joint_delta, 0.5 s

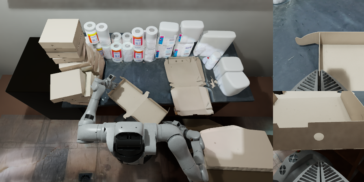R joints -137 -28 22 -95 7 16 54, 228 -287 -28, 51 60 -61, 75 -66 -1, 0. L joints 73 20 12 -102 24 63 -58, 582 151 55, 44 -37 -82, -65 -76 -1, 2. Camera -173 -32 1370, 46 0 -89, 0 -100 0

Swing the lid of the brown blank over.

R501517506444536493507500 L500500500500500500500498
